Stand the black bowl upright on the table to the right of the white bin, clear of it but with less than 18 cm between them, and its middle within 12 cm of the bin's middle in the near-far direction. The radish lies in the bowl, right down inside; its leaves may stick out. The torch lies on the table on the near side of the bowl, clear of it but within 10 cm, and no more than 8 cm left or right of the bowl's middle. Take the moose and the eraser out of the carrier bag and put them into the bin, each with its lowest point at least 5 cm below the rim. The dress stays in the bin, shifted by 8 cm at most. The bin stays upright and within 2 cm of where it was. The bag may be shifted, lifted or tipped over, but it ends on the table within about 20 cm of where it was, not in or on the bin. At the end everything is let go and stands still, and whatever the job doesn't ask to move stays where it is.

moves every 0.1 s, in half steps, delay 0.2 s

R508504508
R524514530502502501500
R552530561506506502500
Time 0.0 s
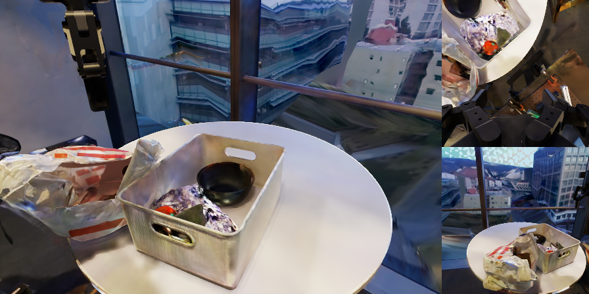C528 R462533335500600498543499410085

R584554599510510502500
R614584635514512504500
R641616664517516505500
R615600634514514504500
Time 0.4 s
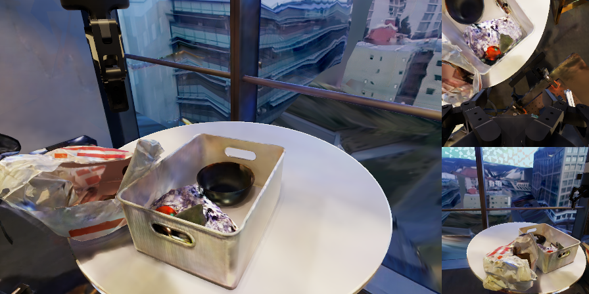C528 R468536341500600500541500409085

R625624646516516504500
R629650651517516505500
R603626620513512505500
R610654629515514506500
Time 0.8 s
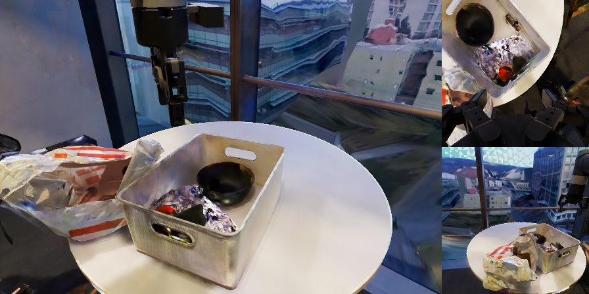C528 R483549359499600507536507407085

R608678629517516507500
R609702631518516508500
R585666601515514506500
R575670590515512506500
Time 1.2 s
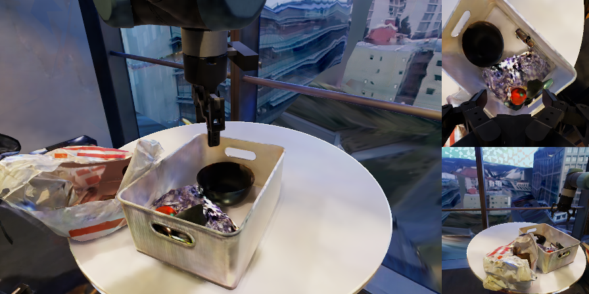C528 R496567375497599514530514406085

R561662576513512505500
R551650563511510505500
R540624550509508504500
R526586531506506502500
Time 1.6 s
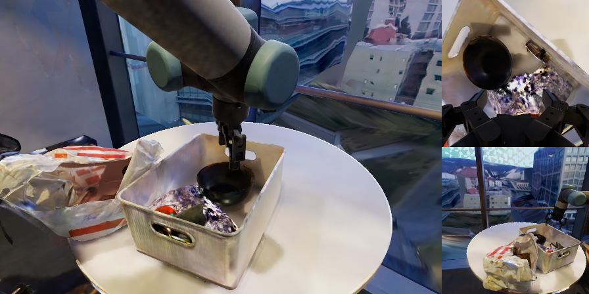C528 R506587387496598520525521405085

R514554517503504503500
R508530508
R503516503
R502510501
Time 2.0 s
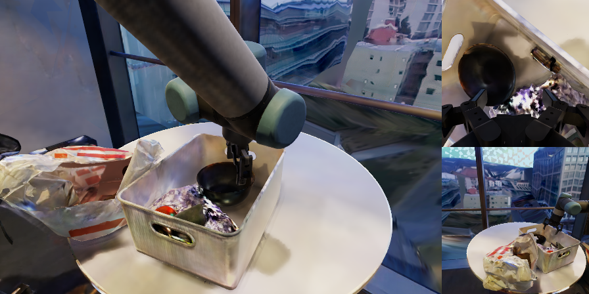C528 R510598392495597523522524405085

R500506500
R500506500
hold
hold
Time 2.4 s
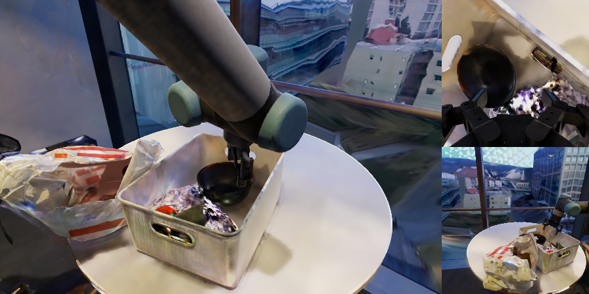C528 R510600392495597523521524405085

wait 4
R499528508
R496598529
R488666545
R482686549
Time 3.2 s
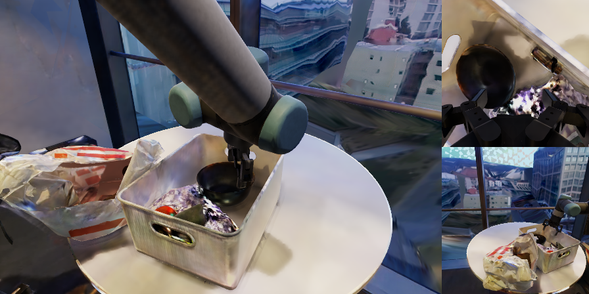C528 R510601393494597523521524405085

R482650538
R485602524
R490558513
R493528506
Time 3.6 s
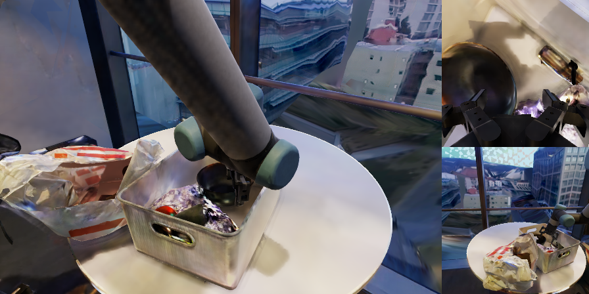C528 R509620398494597523521524405085

R495514502
R495506502
R497502501
hold
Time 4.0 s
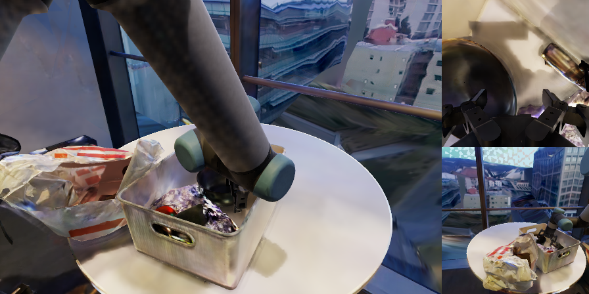C528 R509625399494597523521524405085

hold
hold
hold
R500498500500500500460
R500498500500500500460
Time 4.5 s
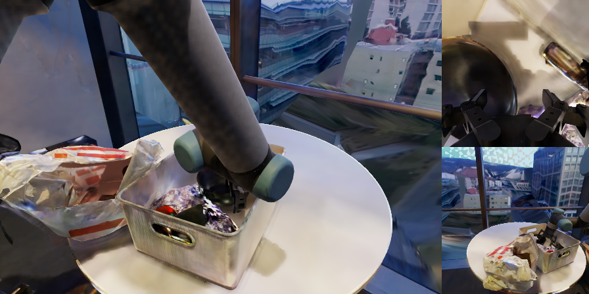C528 R508625399494597523521524405085

R500498500500500500460
hold
R500498500501500498460
R502498501501500498460
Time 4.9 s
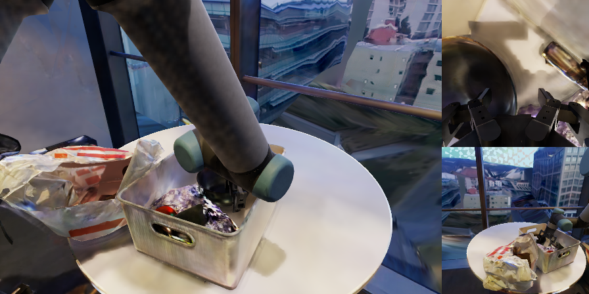C528 R508625399494597523521524405064

R502498501501500498460
R500498500500500500460
R498500499500500500465
R498500499500500500479
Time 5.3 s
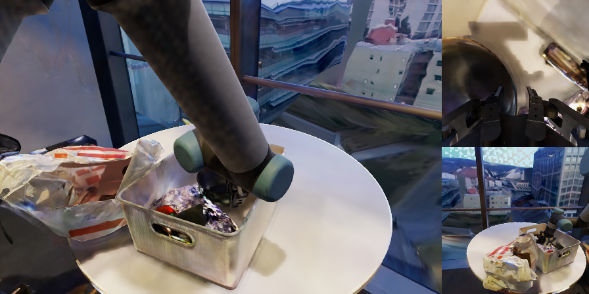C528 R508625399495597523521524405028

R498500499500500500493
R498500499500500500495
hold
hold
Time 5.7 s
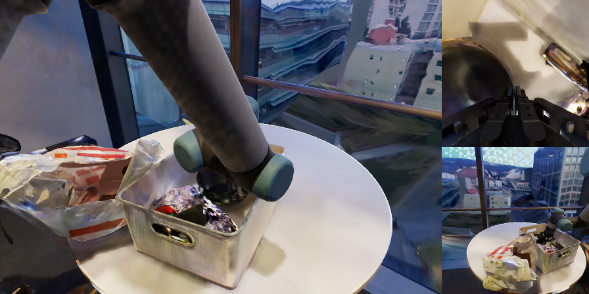C528 R508625399495597523521524405004

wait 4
R498470488
R498438480
R499394478
R500358480
R510334481
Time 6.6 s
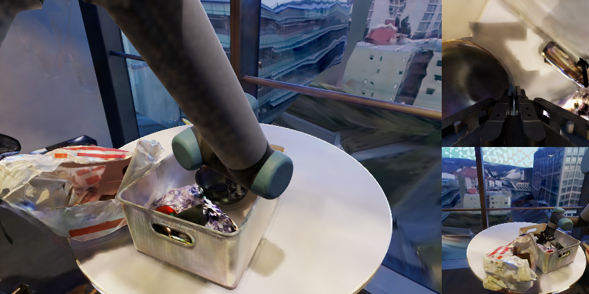C528 R508622398495597523521524405004

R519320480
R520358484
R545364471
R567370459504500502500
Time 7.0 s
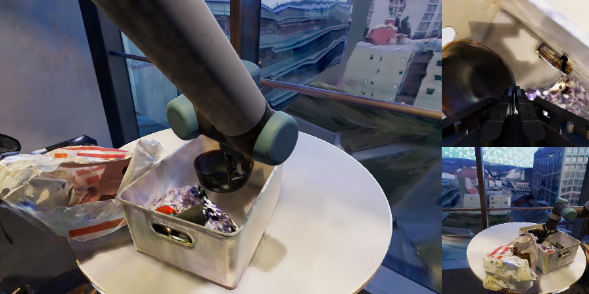C528 R508605395495597523521523405002

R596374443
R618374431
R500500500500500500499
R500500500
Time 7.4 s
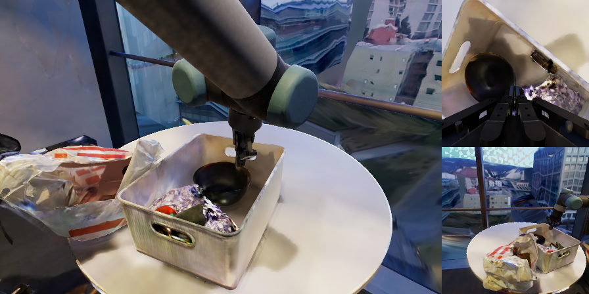C528 R514589391494597523521524405001

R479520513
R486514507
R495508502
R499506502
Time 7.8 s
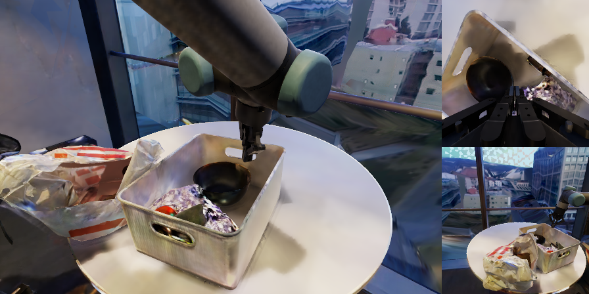C528 R516587390494597523521524405001

R499504502
R502504501
R502504501
R502504501
hold
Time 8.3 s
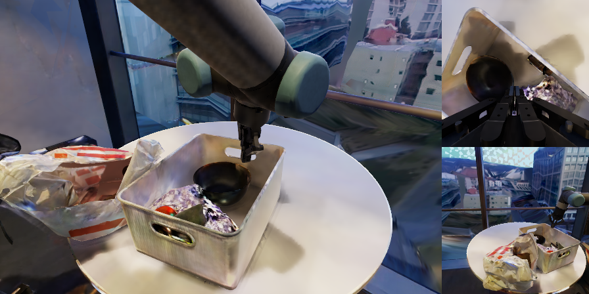C528 R516587390494597523521524405001

hold
hold
hold
hold
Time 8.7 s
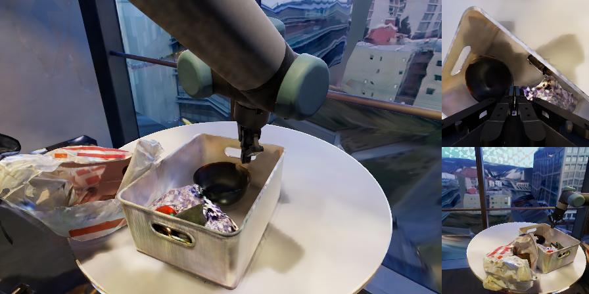C528 R516588390494597523521524405001

hold
R497508503502500501515
R493520506500500500515
R488530508500500500515
R483540510500500500515
R479546508
